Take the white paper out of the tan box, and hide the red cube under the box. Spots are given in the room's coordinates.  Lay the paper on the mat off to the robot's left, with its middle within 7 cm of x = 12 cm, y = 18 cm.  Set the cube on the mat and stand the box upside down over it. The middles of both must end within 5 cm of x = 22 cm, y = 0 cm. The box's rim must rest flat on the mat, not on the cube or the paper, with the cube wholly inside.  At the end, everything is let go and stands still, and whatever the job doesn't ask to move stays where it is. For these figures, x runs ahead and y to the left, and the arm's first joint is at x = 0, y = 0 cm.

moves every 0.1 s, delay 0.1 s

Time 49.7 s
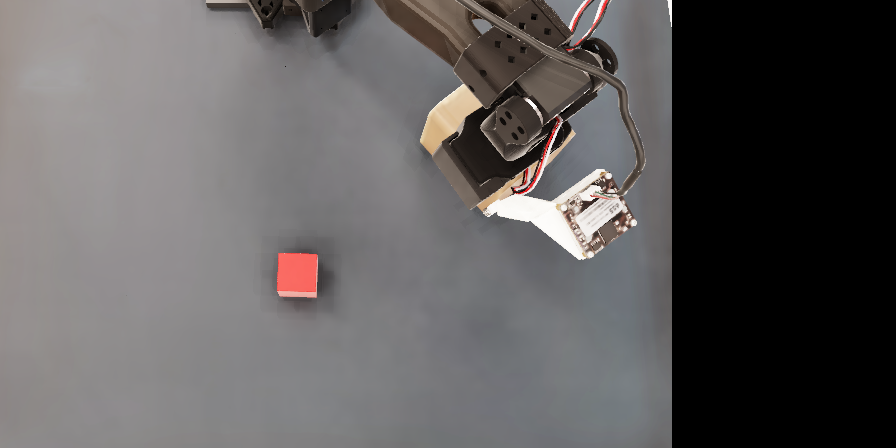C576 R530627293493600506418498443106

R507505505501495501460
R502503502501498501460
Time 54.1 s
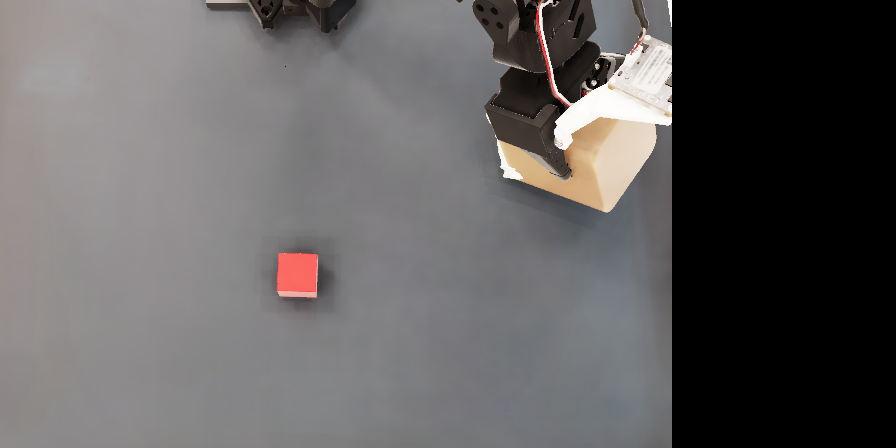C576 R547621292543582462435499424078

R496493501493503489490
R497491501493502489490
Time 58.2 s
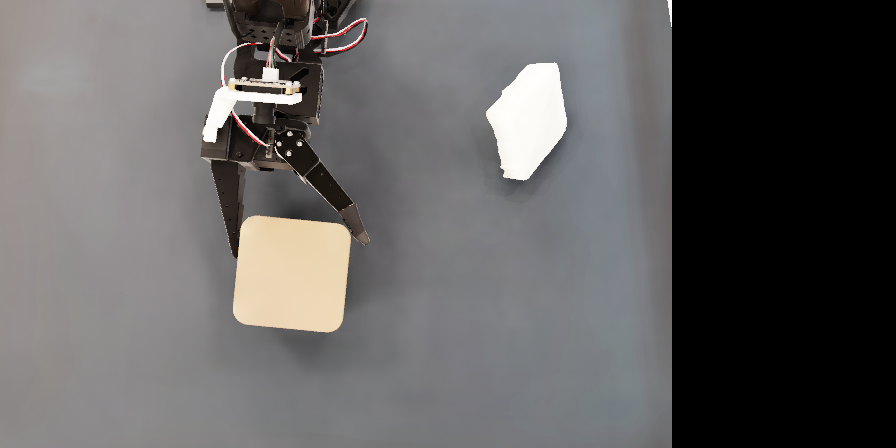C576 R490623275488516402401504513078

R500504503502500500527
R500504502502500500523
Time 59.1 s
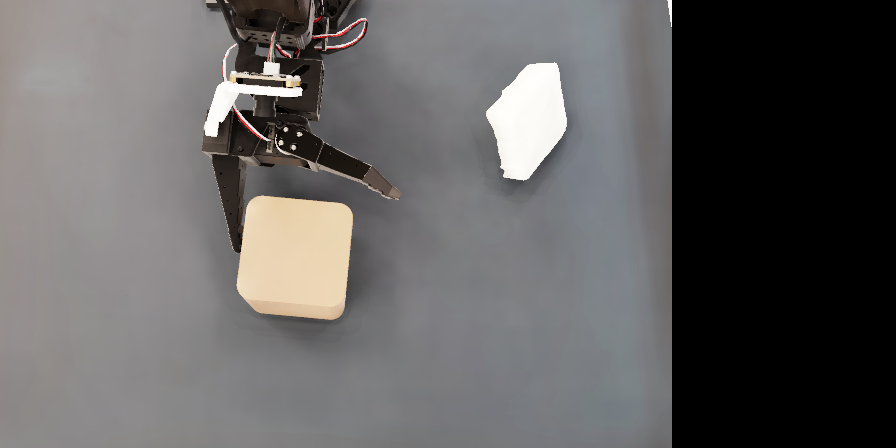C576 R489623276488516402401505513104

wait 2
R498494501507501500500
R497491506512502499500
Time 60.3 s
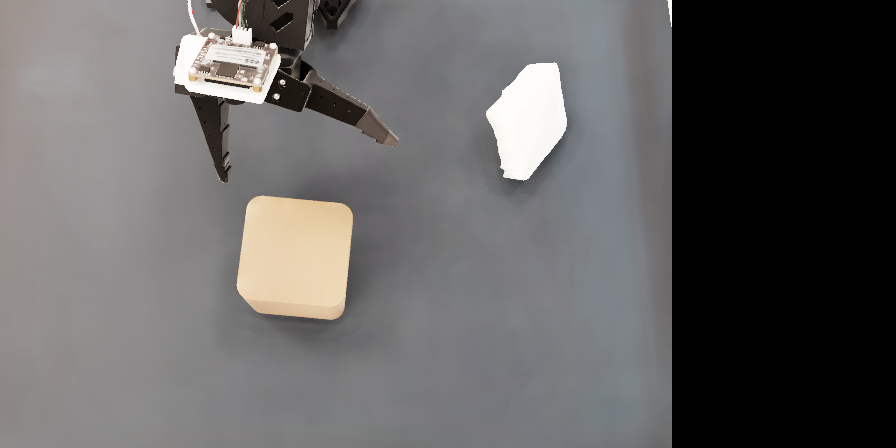C576 R488614287486571431402501521104

R500494500
R500497499
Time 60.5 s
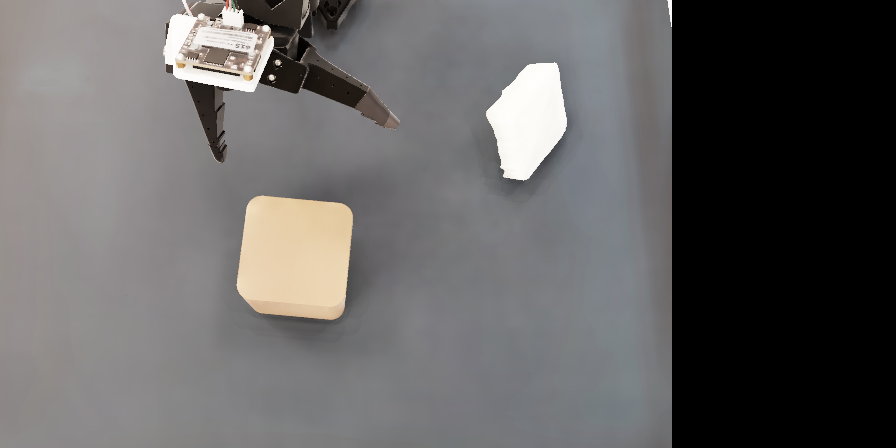C576 R488612289486574434403501522104

R500497499
R500497499
R500498499
hold
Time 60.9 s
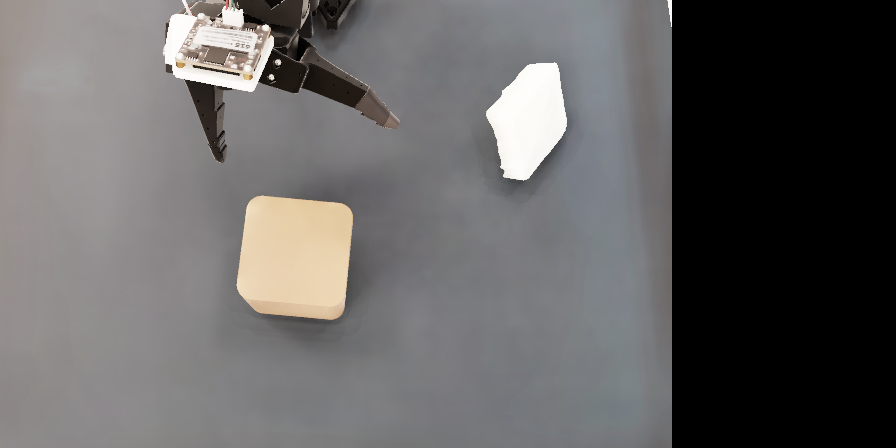C576 R488612288486574434403501522104

hold
hold
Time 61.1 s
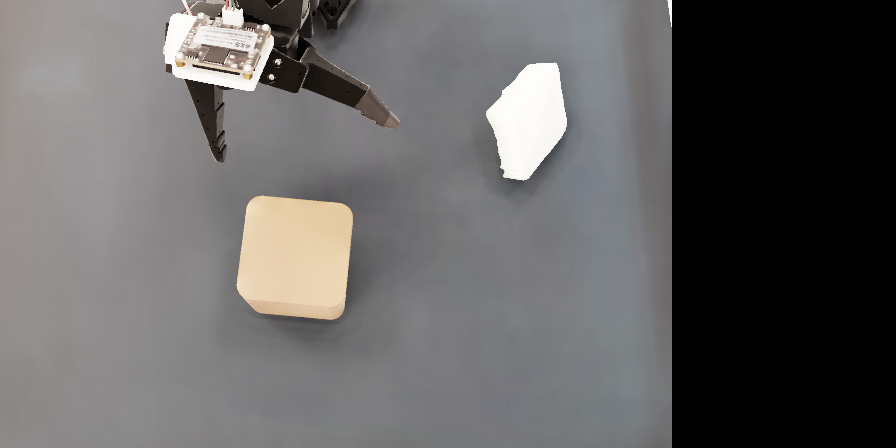C576 R488612288486574434403501522104

hold
hold
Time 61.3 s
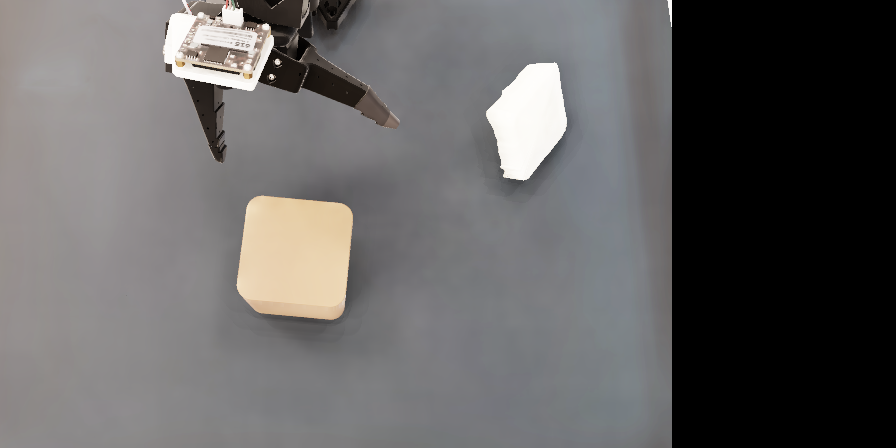C576 R488612288486574434403501522104

hold
hold
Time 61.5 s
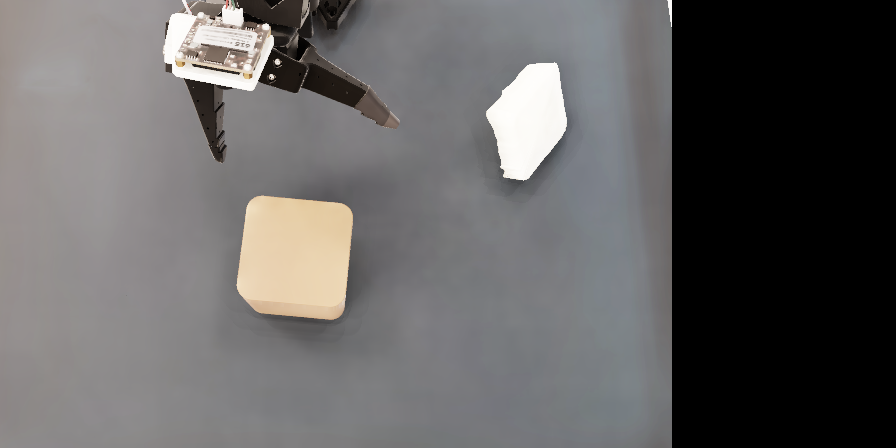C576 R488612288486574434403501522104

hold
hold
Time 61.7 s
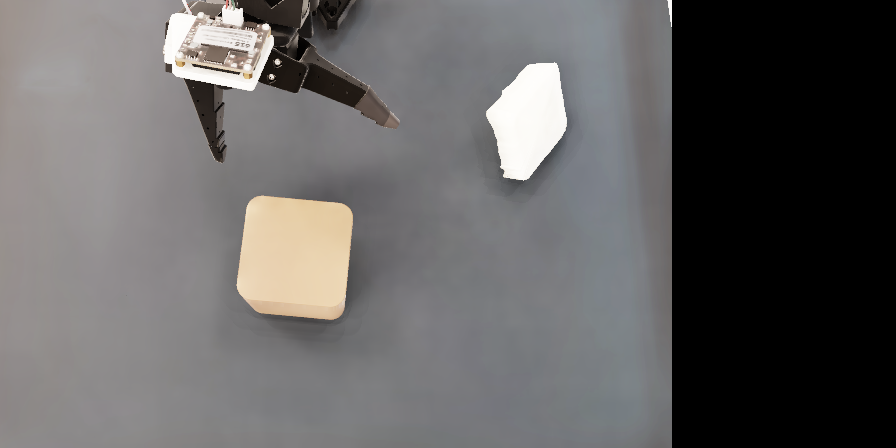C576 R488612288486574434403501522104

hold
hold
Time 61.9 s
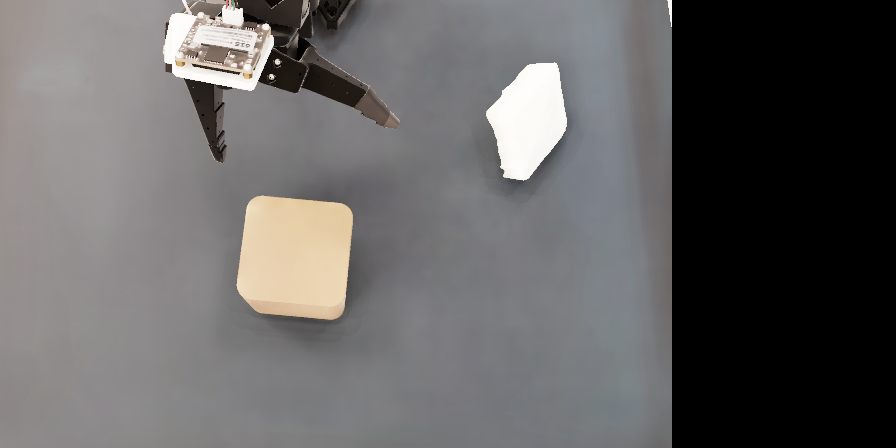C576 R488612288486574434403501522104

hold
hold
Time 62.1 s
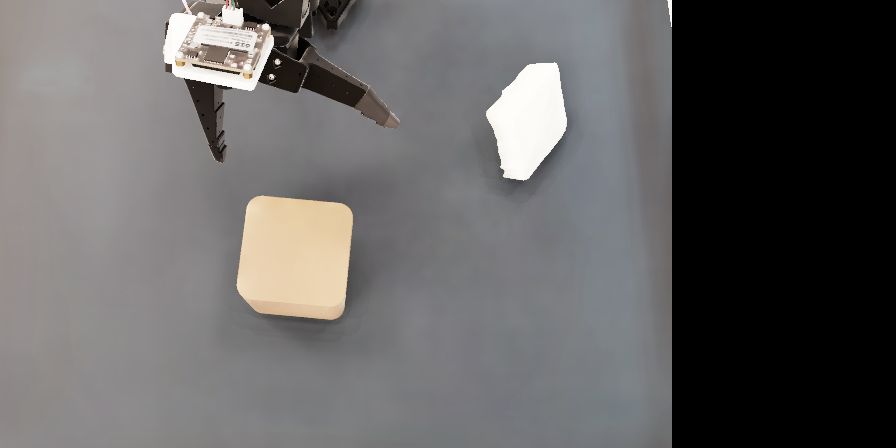C576 R488612288486574434403501522104

done
